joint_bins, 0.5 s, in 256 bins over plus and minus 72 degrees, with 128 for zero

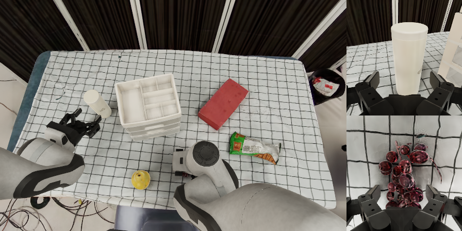R joints 7 13 14 -152 -11 165 -106, 380 -80 21, 0 0 -100, 100 4 0, 77. L joints 15 18 8 -144 -136 124 119, 552 367 104, 90 -23 -36, -25 -97 0, 85. Camera 281 -10 861, 36 4 -93, 9 -100 -1

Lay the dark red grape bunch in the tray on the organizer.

130 128 126 128 129 128 127 231 130 118 130 121 133 129 126 255
